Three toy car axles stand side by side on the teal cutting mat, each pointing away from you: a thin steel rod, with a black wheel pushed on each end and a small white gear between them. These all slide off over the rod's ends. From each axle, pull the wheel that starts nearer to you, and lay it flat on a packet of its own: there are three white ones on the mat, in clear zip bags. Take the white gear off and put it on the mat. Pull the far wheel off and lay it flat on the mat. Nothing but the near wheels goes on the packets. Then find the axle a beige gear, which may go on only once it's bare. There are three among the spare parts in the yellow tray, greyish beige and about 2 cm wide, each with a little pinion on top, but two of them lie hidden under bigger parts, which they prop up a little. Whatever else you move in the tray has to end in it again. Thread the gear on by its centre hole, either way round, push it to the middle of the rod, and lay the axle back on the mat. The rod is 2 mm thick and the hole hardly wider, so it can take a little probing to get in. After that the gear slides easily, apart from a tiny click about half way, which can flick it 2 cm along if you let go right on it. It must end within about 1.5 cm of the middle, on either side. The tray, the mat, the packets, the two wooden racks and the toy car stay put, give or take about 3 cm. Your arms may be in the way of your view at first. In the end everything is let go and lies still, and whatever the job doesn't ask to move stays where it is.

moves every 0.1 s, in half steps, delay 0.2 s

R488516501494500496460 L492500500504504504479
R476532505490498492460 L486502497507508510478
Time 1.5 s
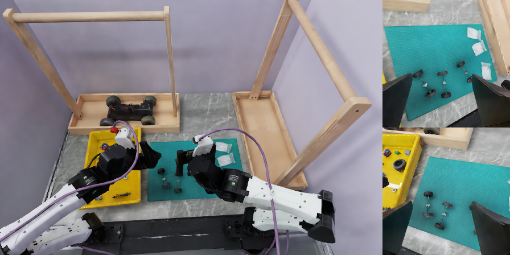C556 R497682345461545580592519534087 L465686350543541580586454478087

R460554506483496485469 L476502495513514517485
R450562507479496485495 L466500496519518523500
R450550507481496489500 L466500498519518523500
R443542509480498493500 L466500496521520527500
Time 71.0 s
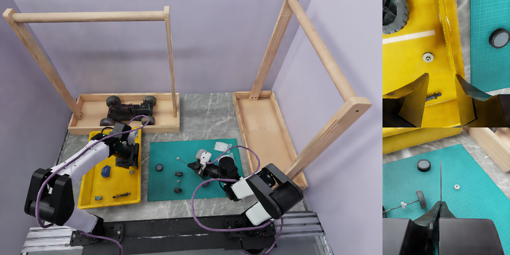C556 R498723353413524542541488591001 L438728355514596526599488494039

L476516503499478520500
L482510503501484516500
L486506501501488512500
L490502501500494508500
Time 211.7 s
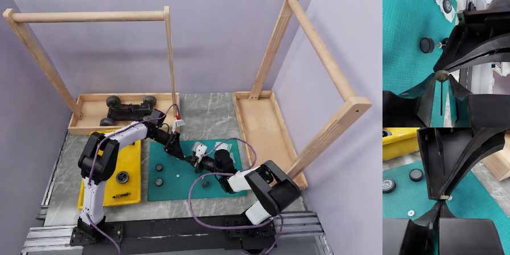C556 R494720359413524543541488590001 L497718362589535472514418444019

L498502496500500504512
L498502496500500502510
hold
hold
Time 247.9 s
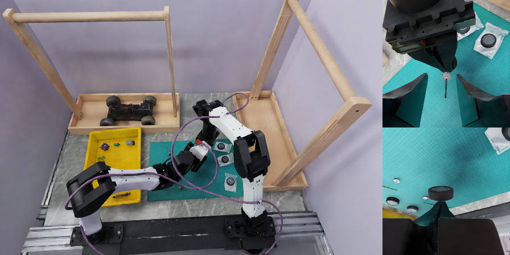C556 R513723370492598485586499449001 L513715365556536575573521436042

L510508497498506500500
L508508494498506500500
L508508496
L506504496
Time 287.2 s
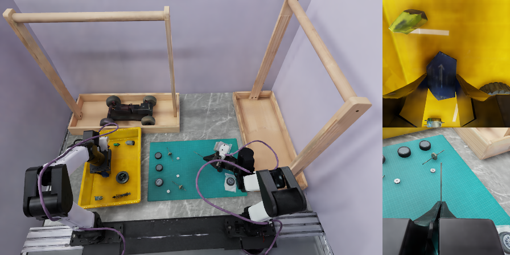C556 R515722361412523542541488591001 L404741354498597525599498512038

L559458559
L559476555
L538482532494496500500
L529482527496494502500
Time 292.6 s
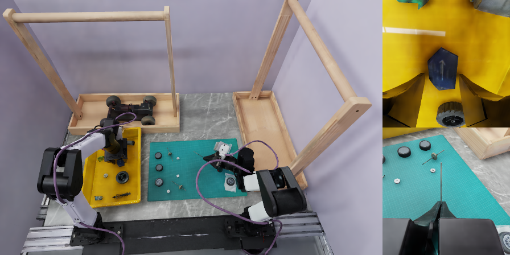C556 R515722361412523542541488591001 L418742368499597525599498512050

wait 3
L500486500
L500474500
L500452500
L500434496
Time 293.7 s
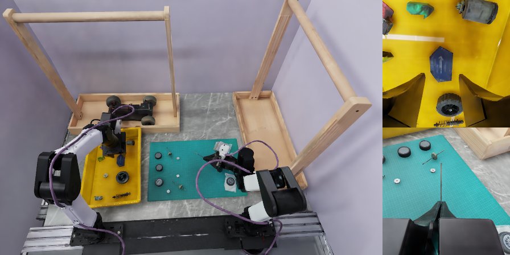C556 R515722361412523542541488591001 L418731371499595530599497511048

L454518412472528501500
L472528422474522499500
L480532425474520499500
L483528433476518497500
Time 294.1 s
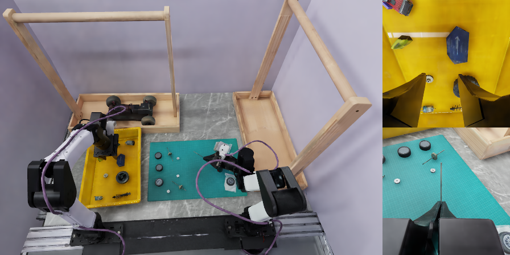C556 R515722361412523542541488591001 L411728364500597525600499502047

L481526435478516497500
L483524437478514497500
L487524441480514497500
L491522443480512497500
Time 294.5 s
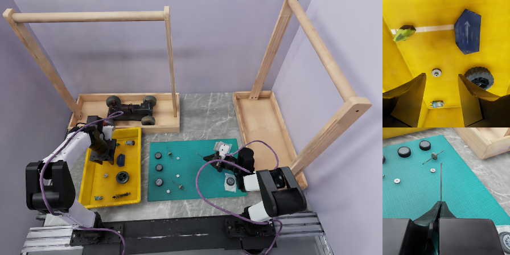C556 R515722361412523542541488591001 L408729359501598520600500495047

L491522445482510497500
L491520445482510497500
L493520446482510497500
L496518452482508495500
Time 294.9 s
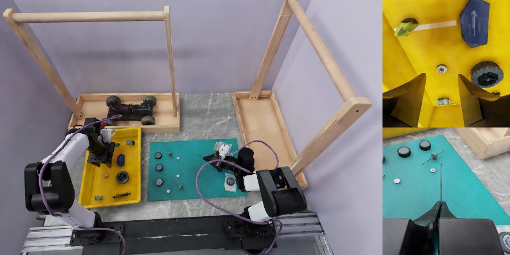C556 R515722361412523542541488591001 L406730357502598518600500491047

L500518456484506495500
L502518458484502495500
L504518460484502495500
L504518460484502495500
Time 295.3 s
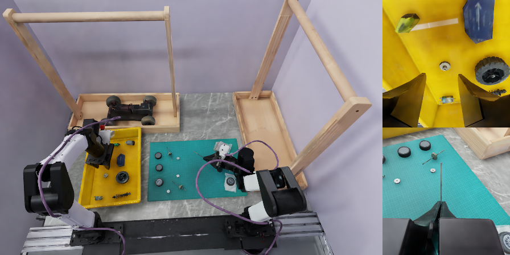C556 R515722361412523542541488591001 L405731355502599517599500488047

L504518460484502495500
L504514464486500495500
L503508476490500497500
L501504490
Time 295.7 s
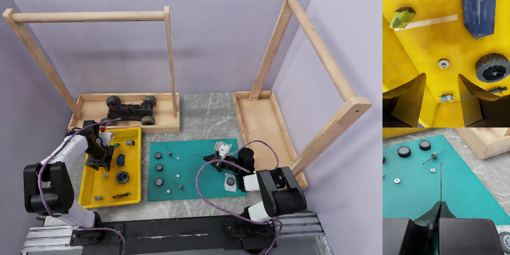C556 R515722361412523542541488591001 L405732353503599513599499488047

hold
hold
hold
hold
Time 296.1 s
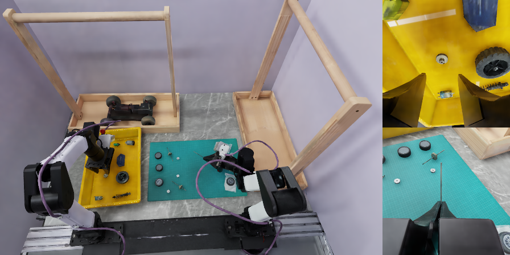C556 R515722361412523542541488591001 L405732350504599510599497488047

L500512498500500500493
L500520498500500500493
L500530498500500500495
L500530506
L497530512
L497526514506500500500
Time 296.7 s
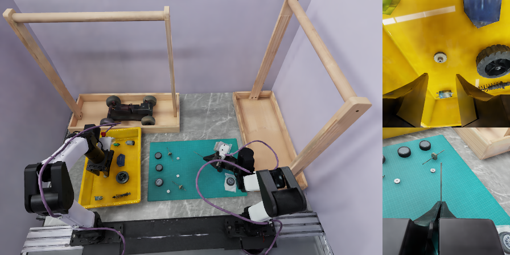C556 R515722361412523542541488591001 L406735348504600508599497488041

L497524516506500500500
L499524516506500500500
L499524516506500500500
L499524514
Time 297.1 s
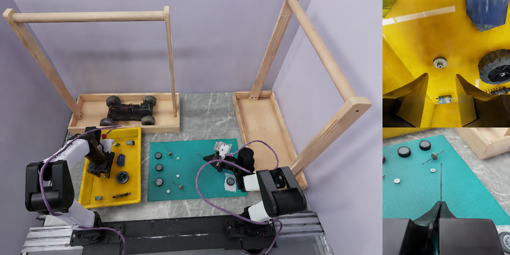C556 R515722361412523542541488591001 L406738348504600508599497488041

L499518514
L499512516
L499508516
L499506514
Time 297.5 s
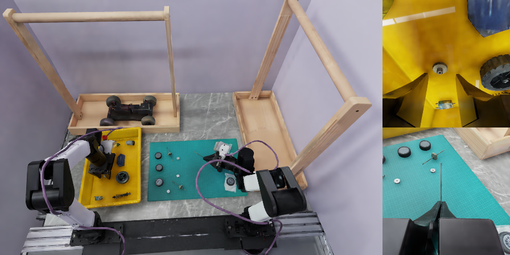C556 R515722361412523542541488591001 L406741348504600508599497488041

L499506512
L499506512
L499506510
L500504508
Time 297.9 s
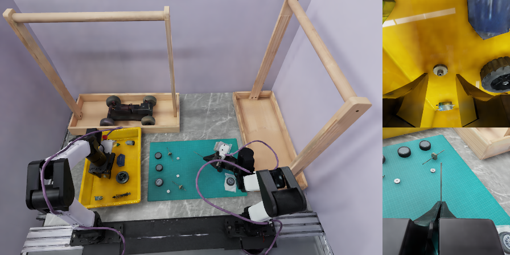C556 R515722361412523542541488591001 L405741349504599509599497488041

L500500504
hold
hold
hold
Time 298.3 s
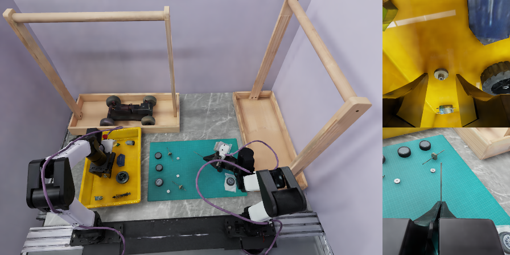C556 R515722361412523542541488591001 L405742350504599510599497488041

L500500500
L500502500
L500504500
L500508500
L498510500
L498512500
L498510500
L498506500
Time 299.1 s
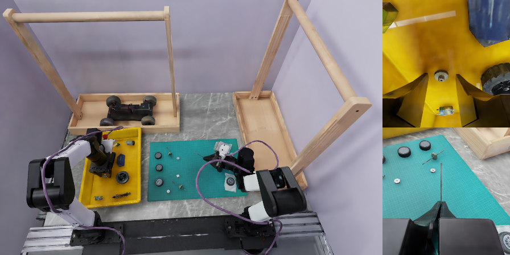C556 R515722361412523542541488591001 L405742350504599511599497488041

L498506500
L498506500
L498506500
L498506500
L500506500500500500471
L500506500500500500471
L502506498500500500480
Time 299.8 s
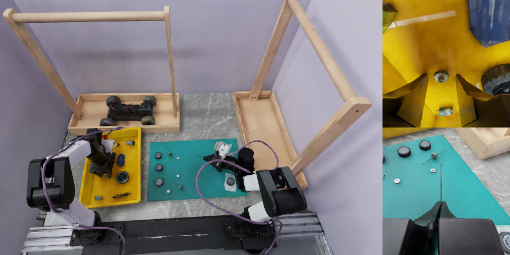C556 R515722361412523542541488591001 L405742350504599511599498488032

L506506496498500498494
L506506496498500498494
L506506496498500498494
L506506496498500498504
L506506496
L506506496
L506506496
L506506496
L506506496
L506506496
L506506496
L506500496
L506496496
L506486496
L506476496
L508456498
L508436498
L538412510501508488500
L563394523503514480500
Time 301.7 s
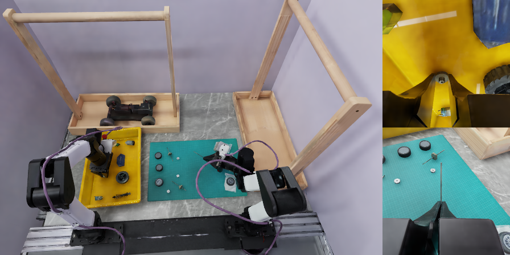C556 R515722361412523542541488591001 L405742349504599510599497488019

L585398528505518472500
L597412521502520466500
L592430509498516468500
L594436509498516466500
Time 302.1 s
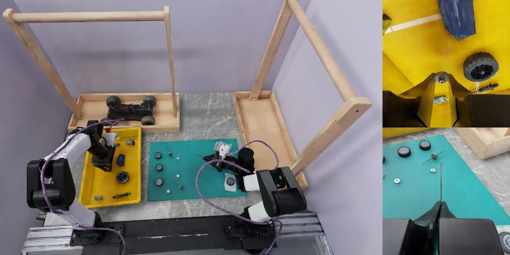C556 R515722361412523542541488591001 L414731355515598511597487480019

L597442515498518466500
L593446515498516466500
L595448517498518466500
L597450517498518464500
